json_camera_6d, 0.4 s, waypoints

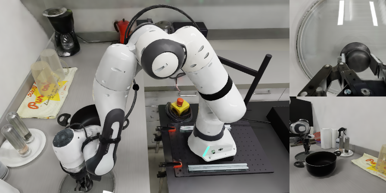R -259 381 871, 2 74 68, 2 68 -74, 46. Camera 929, 0 -72 -70
{"arm": {"position": [-0.259, 0.381, 0.871], "rotation": [1.000, -0.030, 0.006, 0.025, 0.677, -0.736], "gripper": 0.046}}

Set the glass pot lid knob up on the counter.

{"arm": {"position": [-0.261, 0.383, 0.874], "rotation": [1.000, -0.016, 0.007, 0.016, 0.696, -0.718], "gripper": 0.006}}
